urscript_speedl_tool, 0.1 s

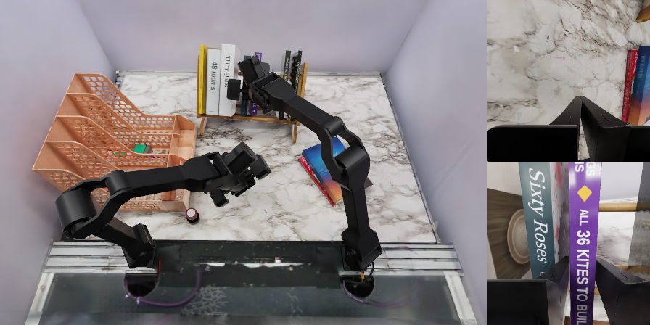R 41 681 673, -7 65 76, 99 11 0, 18. L 23 760 365, 45 84 31, 76 -54 35, 0. Camera 853, 1 87 50, 100 -1 0

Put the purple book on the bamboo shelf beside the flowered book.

speedl(in_tool([-0.001, -0.062, 0.016, 0.03, -0.02, -0.02]), a=5) # right
rq_move(255) # right
speedl(in_tool([0.000, 0.000, 0.000, 0.00, 0.00, 0.00]), a=5) # left
rq_move(255) # left
